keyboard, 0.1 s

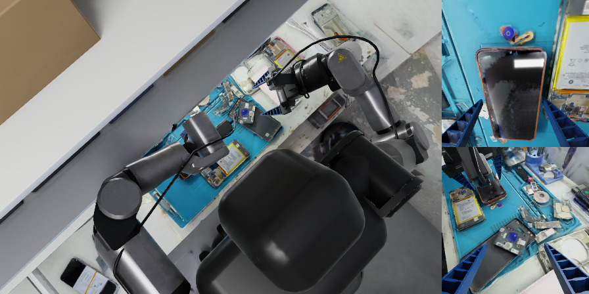R 123 962 296, -71 67 -21, -27 0 96, 87. L -75 1024 139, -13 99 6, 67 13 -73, 88. Camera 1051, 0 99 15, 100 0 0

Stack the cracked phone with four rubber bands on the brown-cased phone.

R> x1
